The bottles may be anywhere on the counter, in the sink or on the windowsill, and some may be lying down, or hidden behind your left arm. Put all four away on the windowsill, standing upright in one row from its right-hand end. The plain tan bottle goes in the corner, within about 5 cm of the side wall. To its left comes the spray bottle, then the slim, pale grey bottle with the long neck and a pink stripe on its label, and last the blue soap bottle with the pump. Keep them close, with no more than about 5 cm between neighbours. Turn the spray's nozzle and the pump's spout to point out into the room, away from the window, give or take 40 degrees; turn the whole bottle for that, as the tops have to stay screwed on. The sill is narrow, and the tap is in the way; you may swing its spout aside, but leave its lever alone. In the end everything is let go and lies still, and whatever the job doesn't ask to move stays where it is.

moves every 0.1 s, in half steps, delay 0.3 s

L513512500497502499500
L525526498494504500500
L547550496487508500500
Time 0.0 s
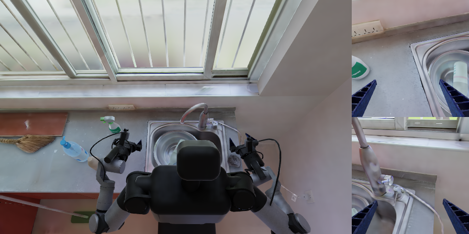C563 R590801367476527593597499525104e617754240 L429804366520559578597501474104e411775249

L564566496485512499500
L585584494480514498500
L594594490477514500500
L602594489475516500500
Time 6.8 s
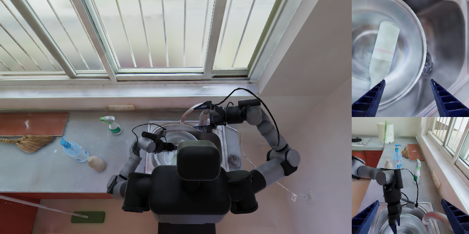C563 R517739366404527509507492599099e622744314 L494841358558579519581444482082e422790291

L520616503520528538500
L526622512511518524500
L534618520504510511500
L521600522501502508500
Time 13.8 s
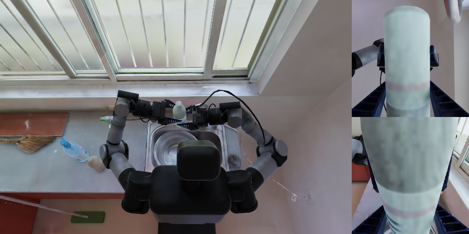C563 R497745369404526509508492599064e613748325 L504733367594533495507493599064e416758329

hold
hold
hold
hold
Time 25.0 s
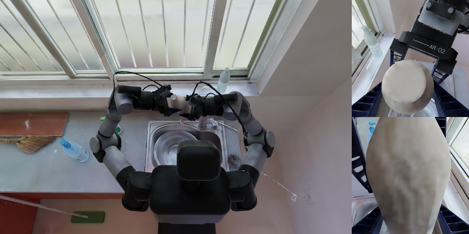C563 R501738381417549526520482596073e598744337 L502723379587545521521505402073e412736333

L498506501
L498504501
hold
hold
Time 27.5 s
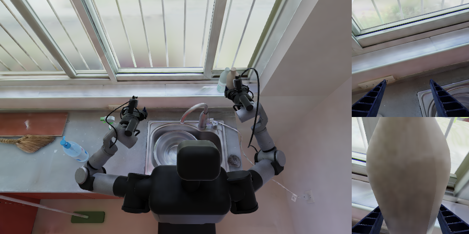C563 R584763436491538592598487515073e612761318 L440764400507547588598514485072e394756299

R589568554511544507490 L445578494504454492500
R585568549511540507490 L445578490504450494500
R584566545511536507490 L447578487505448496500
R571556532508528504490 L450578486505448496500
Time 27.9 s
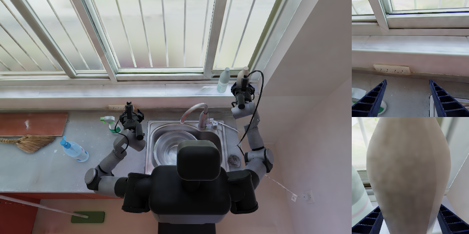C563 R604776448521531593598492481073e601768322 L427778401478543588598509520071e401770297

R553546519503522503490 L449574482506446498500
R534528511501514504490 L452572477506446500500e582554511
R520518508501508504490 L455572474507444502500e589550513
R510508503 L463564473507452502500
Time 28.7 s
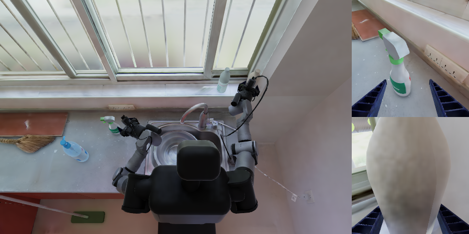C563 R625791458546524585588500452073e587767332 L405806392421534551555500584071e428790301

L499508496
hold
hold
hold
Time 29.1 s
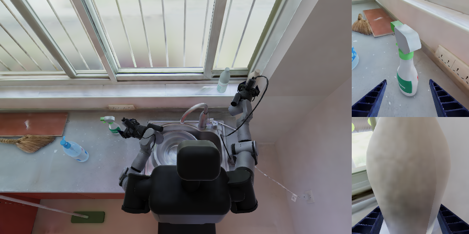C563 R624791458546524585588500452073e586767332 L403810390416532543546500589071e435792302

R500510500499498498490 L487504505
R497518499 L475508509
R499522498 L453516518
R499516498499500498490 L439522526
R500506500501500497518 L432522528e486492509
R500502500500500500518 L435522531e489490512
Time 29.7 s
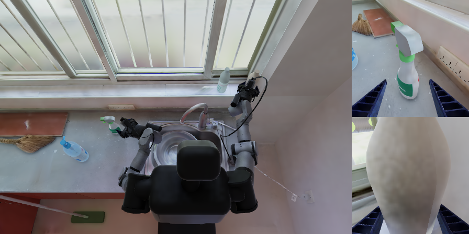C563 R624793458546524586588500453073e586767332 L399812392416532543546499589071e434792303

R501504497500500500514 L450520522498500501484
R501504497 L465512516498500501484
R499504490 L484506510500500500460
R495500485 L495498504502500499460
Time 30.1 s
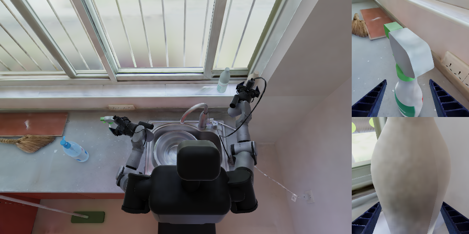C563 R624793458546523586588499453088e586767332 L386816398416532543546500589067e431790304

R485494469 L501498502500500500460
R476490455 L501498502500500500465
R463484437 L500498500500500500465
R453478426498496501500 L500498500500500500465
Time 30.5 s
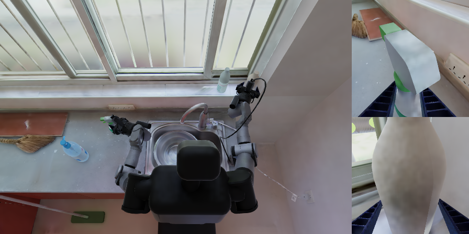C563 R623793455546523586588499453089e587770329 L383818399416532543546500589036e430789306

R439470422494484502500 L500482500
R432460422492476501500 L500464500
R428452428490466497495 L508434504499506498490
R420452435489456498495 L517416505497510497490
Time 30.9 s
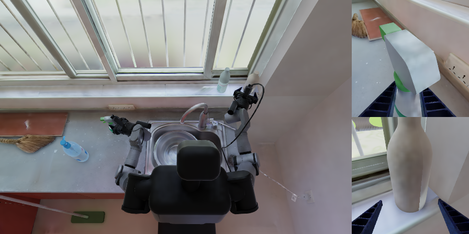C563 R615790442543526586589499455089e591779318 L384817399416532543546501589036e430789306

R424452442488454496494 L546412505491526493490
R429450449487454494500 L576422505485542488490
R430452451487452494495 L592432502485550488490
R432452452489452493500 L595442498483554489490
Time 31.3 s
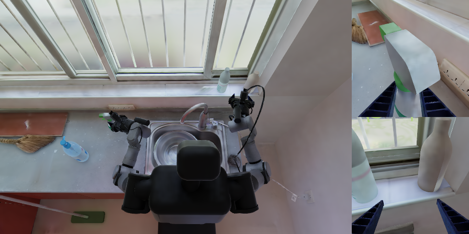C563 R598781428518534592598496482084e603778307 L387805399420537547552504585036e426787305

R434456451491452493500 L595450494484556491490e487496492
R433456449491452493500 L594450490487554492490e491496499
R434454445494452494494 L597458485488554491490
R432450445494452496494 L594454484492556494490
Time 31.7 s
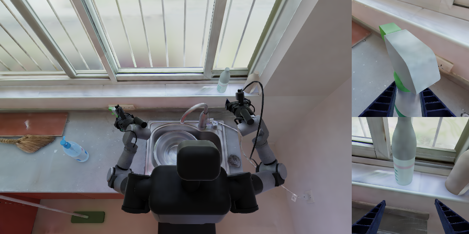C563 R582772417485543589598492520079e616767303 L407794399446552566581509558036e420785303

R433450441495450498494 L595456479492556494490
R434448438497448499500 L594458478494556496490
R437450435498446501500 L593458476496556495490e457464505
R438450431499444503500 L594460471498556494490e451456505
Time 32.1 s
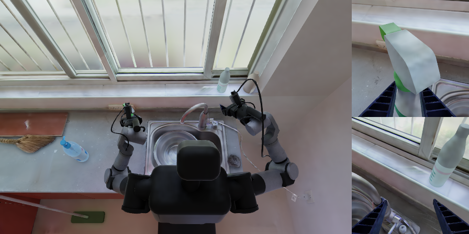C563 R564761403451549572580491560072e623756303 L431786395485563576599507513036e416782303

R441448429498444507500 L591460470501556496490
R443448427499444509500 L594462465501556496490
R444448424500444511500 L593460463502558493490e470464504
R445450422500442513500 L590460462503558490490e467460503
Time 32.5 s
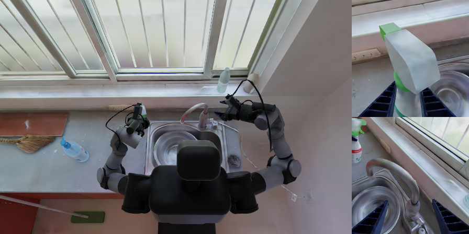C563 R551752389427549548552493585071e624751307 L449779389516566574597504475036e410776304

R449452422501440515500 L583464458503556490490
R452454424499440515500 L588462454504558488490
R460458434499448515500 L587460452505558485490
R466464444500456513500 L586460451507558485490e512492528
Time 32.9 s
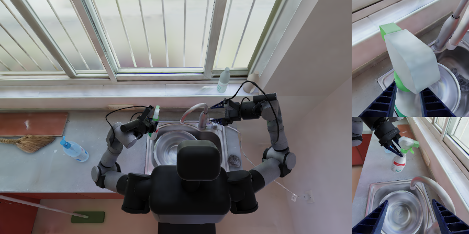C563 R539741371410542511510495599071e619749316 L470772379550564558576499435036e406771306

R478476461501470508500e481484526 L585462447507560483490e515494531
R486486477500480506500e494484513 L580464444507560483490
R495496493498492501500 L579464442506558481490
L577464441506558481490
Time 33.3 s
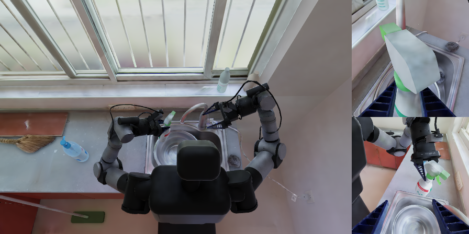C563 R530732356408532475472493596071e611747327 L490764366579554528535497406036e409770313

L566468447507550483490
L558472454505544485490
L539480467502532489490e520488527
L526486478502520493490e505486515
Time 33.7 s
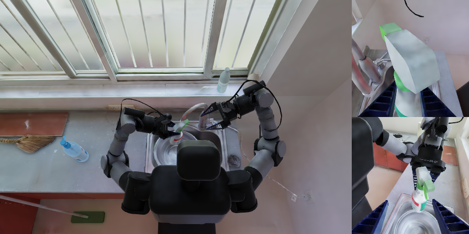C563 R529731356409531472469493595071e610746328 L504758355590544498498500400036e416770320

L512494492501508497490
L505494496
L502496499
L502496499
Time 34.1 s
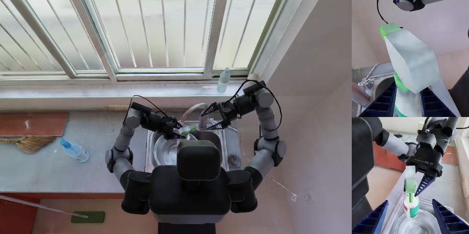C563 R529732356409531472469494595071e610746328 L511755349590539480477503403035e420769325

L504496499
L504496499
L502496499
hold
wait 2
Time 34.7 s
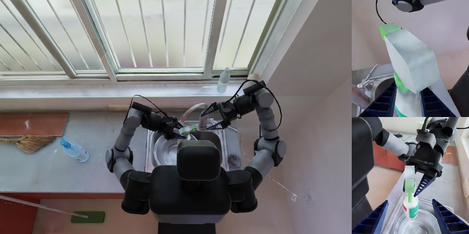C563 R529732356409531472469494595071e610746328 L511754349590538480477504403035e421769325

R490504497
R483506493
R463512485499500503500
R449516482
R439522477
R434522476 Le486492496
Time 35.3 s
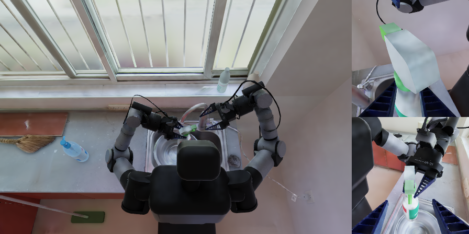C563 R526732355409530473470494595071e610747328 L511754349590538480477504403035e420768325

R438522475 Le486490496
R443520478 L498504501
R459514485500500500484
R473508488500500500484
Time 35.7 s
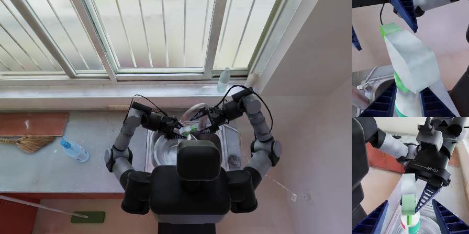C563 R515736351409530473470495595071e607751328 L511754349591537480477504403035e420768325

R485504495500500500460
R494502496500498500460
R497498499501498502460
R497498499501500502476
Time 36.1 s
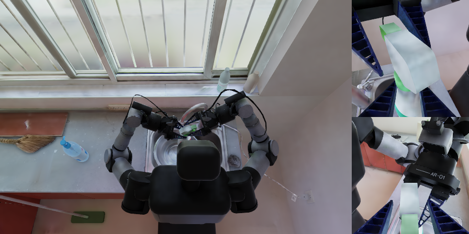C563 R507739349409530473470495595049e605753329 L511754349590538480477504403035e419768325

R497498499501500502476
R499498498500500500476
R499498498 L500498500500500500517
L500500500500500500517
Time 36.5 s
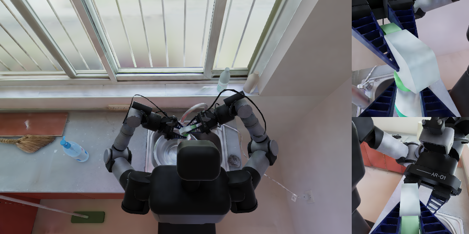C563 R507739349409530472470495595024e605754329 L511754349590538480477504403035e419767325

L500500500500500500514
hold
hold
hold
hold
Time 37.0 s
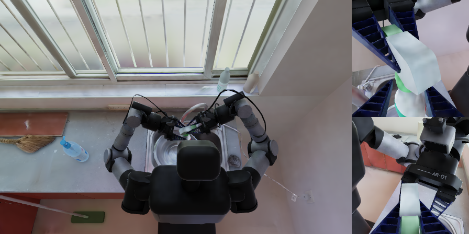C563 R507739348409530472470495595024e605754329 L511754349591537480477504403051e419767325

R516506497 L484494503
R532512493 L468488507
R557524499501504497490 L436488516499492498500
R574528506501510497490 L412492520497484497500
R582526545499526492490 L390510524494472494505e428504417
R585522578499540485490e539492459 L377524524493462492505e429514389
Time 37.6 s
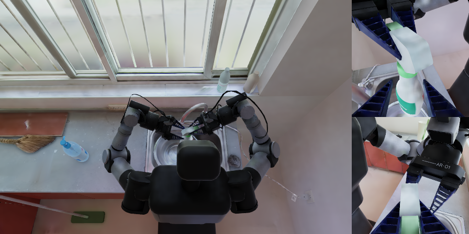C563 R511741347409530473470495595024e608755326 L506752350591538480477504403051e416766323

R584514600499550485490e533484467 L373536519492456494506
R578508606500552487490 L374536515494454494500
R575506611500552487490 L375536512494452496500
R575504611500552487490 L374536510494450496500
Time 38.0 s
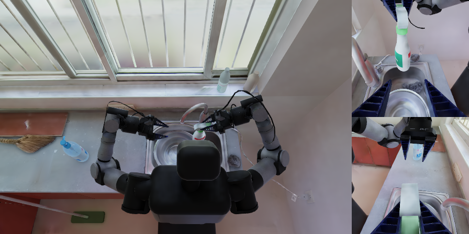C563 R530746361408538497496497600024e617753317 L480756355594533503503500400057e404769303

R575504611500552489490 L373538507495448498505
R575502609500552489490 L374538502493446498505
R576502609501552491490 L374536498496448499506
R578500608502550495490 L373534496496448499500
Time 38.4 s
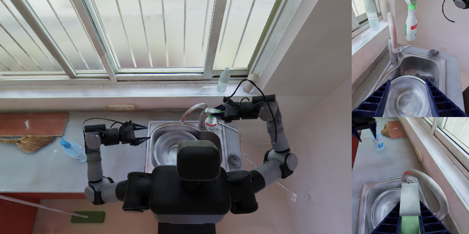C563 R544748382416546528530496595024e621748313 L457763357590531530533496406059e401773282

R580502606503550497490 L370534493496446499500
R581502605505550496490 L370534491496446499500
R583502602506550498490 L370532486496446501500
R583502602506550500490 L371530482497446503500
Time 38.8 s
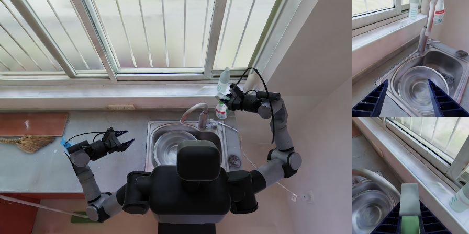C563 R560748406435549558563493577024e623743313 L431770356573532561566493425066e405776264

R580504601508548504490 L371530477496448501500
R578508600508548506490 L371530476498448501500e534516475
R575512599509548507490 L370530474499448503500e534518482
R568512597510548509490 L374526472501450504500
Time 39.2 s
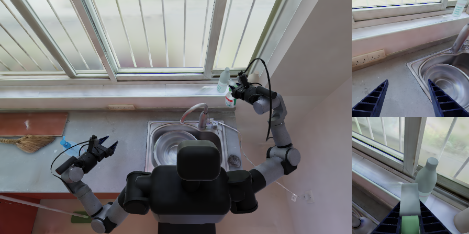C563 R580749430465545582590490543024e620742318 L401778353540535585591493460066e412778252

R552516581508540512490 L374526468501450504500
R538518567508532512490 L374528466501450502500
R527514546507522508490 L373528464501450504500
R516508528504514505490 L374528462502450506500
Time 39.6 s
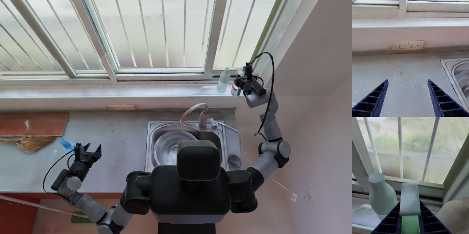C563 R593751448490539592599495513024e613745325 L377783349509536593600495492066e418780248

R509500514503508501490 L395524467504458505500
R501498504 L412520472503464503500
L438514480503476501500
L459508487503484501500
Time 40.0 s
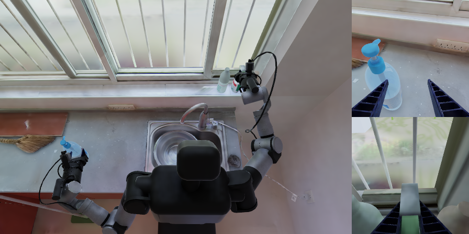C563 R598754457502535594600500498024e607747330 L348789340471534589595500531066e422783248

L478504493501492502500
L495500498
hold
hold
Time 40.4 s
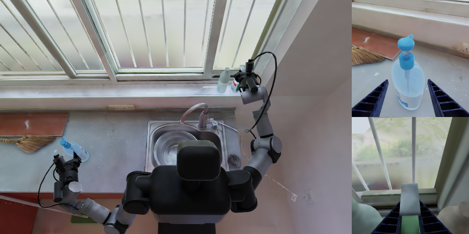C563 R598754457502535594600500497024e607747330 L339792337460533585590500543066e423784250

R500506500 L493504509
R501514497499500503490 L488508521
R503514497 L481516543
R501508497 L474524558
R502502499500500500528 L472526565
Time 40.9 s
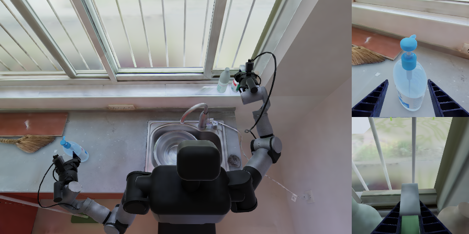C563 R598755457502535594600500498024e607747330 L337792338459533585590500543066e422785251

R502500499500500500528 L472526565
R502500499500500500522 L479520550502500499490
R502504499500500500505 L487514534502500499490
R502500487 L493508517499500498460
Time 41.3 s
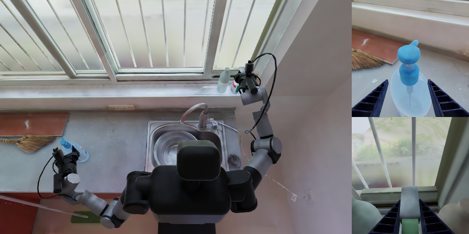C563 R598756456502535594600501498038e607748330 L332796350459533585590500543066e417785259

R503496473 L498502507500500500460
R504484450 L500502500500500500460
R503478431 L500502500500500500466
R493468409497498499500 L500502500500500500466
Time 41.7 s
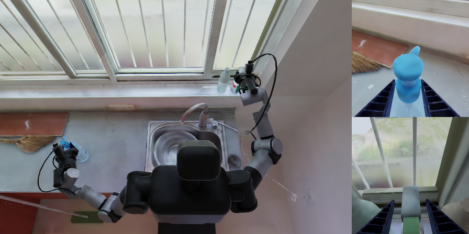C563 R598755454502534594600501498051e610749327 L329798356459532585590500544035e414785265

R483464391497494499500 L502502499500500500466
R457462390496484499500 L500484500
R439468392492478501500 L500466500
R419470403491470503508 L510438503498504501490
